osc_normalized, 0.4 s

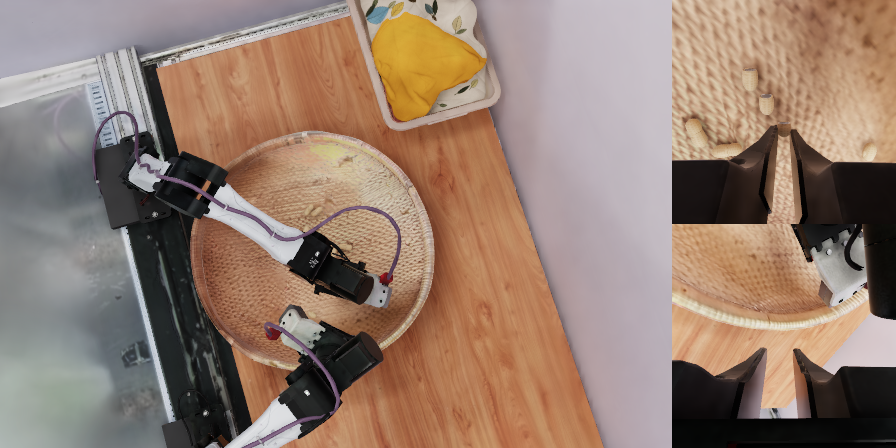R 326 -164 220, 23 38 -90, 71 56 42, 23. L 340 -33 38, 33 -23 -92, -56 -83 1, 12. Camera 282 -125 1493, 6 14 -99, 96 -28 2

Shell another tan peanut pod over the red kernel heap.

[-0.001, 0.004, -0.002, -0.002, 0.000, 0.000, 0.47, -0.011, 0.015, -0.044, 0.009, 0.022, -0.005, 0.81]
